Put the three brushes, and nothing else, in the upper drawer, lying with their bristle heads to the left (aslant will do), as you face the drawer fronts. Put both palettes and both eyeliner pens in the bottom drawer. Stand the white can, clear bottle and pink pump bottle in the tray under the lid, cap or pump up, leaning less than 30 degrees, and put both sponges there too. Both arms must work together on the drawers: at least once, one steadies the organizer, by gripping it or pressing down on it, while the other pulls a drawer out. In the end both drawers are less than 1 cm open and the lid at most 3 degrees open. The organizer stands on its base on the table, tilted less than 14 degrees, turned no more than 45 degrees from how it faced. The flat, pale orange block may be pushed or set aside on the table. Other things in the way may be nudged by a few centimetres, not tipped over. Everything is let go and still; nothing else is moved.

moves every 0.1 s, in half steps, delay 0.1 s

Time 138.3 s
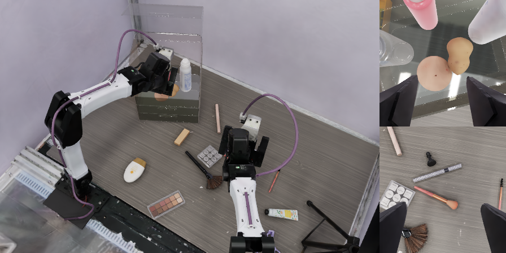C557 R544759400529553580594500466089 L476759464525568569594499467059

R447524537508500498500 L496472463
R450526537508500498500 L503468456
R450522537511502498500 L509464453
R437524546512498497500 L512460443
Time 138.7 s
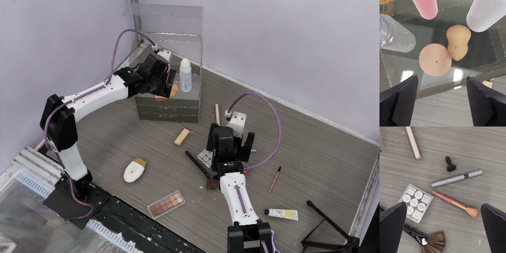C557 R534762406526550582595500470089 L476756457525569568594501465059

R445520536511498498500 L512460455500496496500
R447518540511500498500 L497448464509492492492
R446512542513500499500 L481440469517488490492
R432514551515498498500 L472434466525488487494
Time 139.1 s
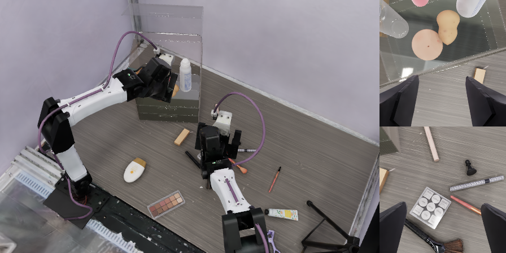C557 R524767410523548585597499474089 L476750451525567570594501465051

R444506543513500499500 L478450471519490489500
R443496549516500500500 L474456481522488489500
R442486554520500502500 L473460491525486487500
R430488562522498501500 L467464488528486488500
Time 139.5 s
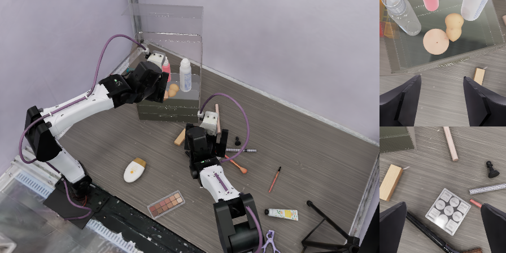C557 R515772416520546587598498478089 L471743446525559577595501468051

R442492547517498501500 L479462492525488487500
R441498545515498502500 L475452501528486485500
R440494548517498501500 L474456507531484486500
R426494559519498500500 L464466506531484490500
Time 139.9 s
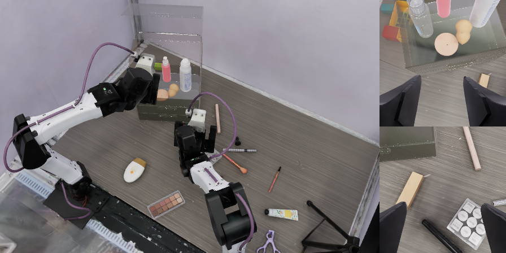C557 R505774421517542589598499482089 L465738444524548585596500473051

R438496547514498501500 L474468507525488492500
R437500543514496501500 L472462512527486491500
R440496544514496501500 L467466515530484491500
R428496555519496500500 L457474517531480493500
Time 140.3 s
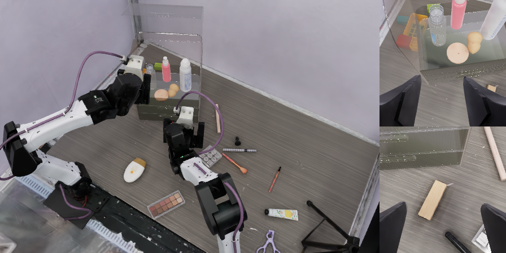C557 R495777428513538592599500486089 L458734444520537591598500479051

R442496543513496499500 L467476515525484494500
R438502540512496497500 L468468524528484492500
R438502540512496497500 L468470531528484492500
R439496546515496498500 L466480533526484496500
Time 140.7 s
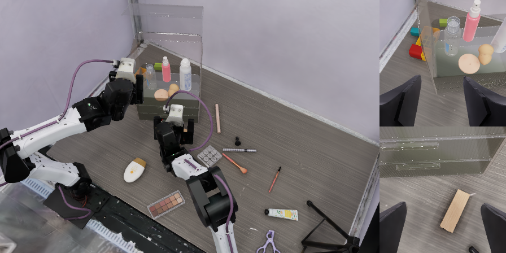C557 R486779434509534594599501490089 L452733445514525596599500485051

R447500544512496497500 L476480545521486496500
R461502540510498496500 L493478554517492494500
R478492532508500498500 L502486546511496495500
R487490532508502498500 L515498544505500497500
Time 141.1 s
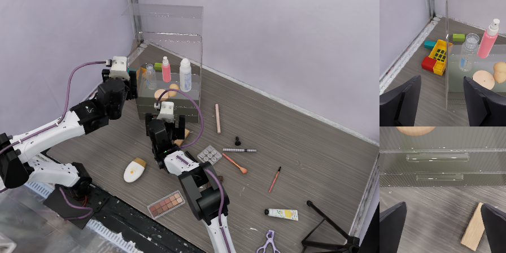C557 R479781439507531595600501493089 L446729451506517598600500494051

R493490527506502499500 L525506541
R495492531 L526510543
R500498526 L525504537502506499500
R501500525 L526496531503508498500
